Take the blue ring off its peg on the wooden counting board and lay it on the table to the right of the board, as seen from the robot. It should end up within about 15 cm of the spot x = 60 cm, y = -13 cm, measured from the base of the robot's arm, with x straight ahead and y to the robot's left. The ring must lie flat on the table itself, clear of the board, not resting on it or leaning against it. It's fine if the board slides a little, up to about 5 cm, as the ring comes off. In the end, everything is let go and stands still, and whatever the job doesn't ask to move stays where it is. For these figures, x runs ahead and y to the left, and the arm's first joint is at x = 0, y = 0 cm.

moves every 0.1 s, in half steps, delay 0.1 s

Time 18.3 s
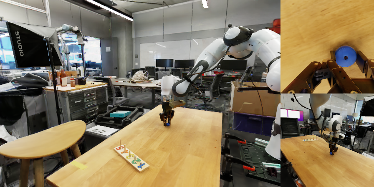C512 R547611494501600497424499435037e634477458

R495506509508500502490
R496504507
R499504504
hold
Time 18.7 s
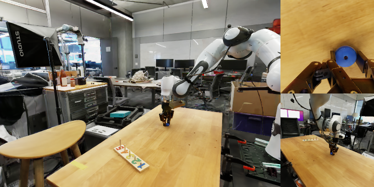C512 R546612495500600500425500434037e634477458

hold
hold
R503498497
R503498497
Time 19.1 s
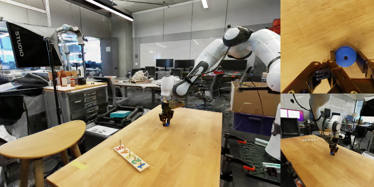C512 R546612495500600500424500435037e633477457

R503498497
R503498497
R503498497
R503498497
R503498497
R503498497
R503498497
R503498497
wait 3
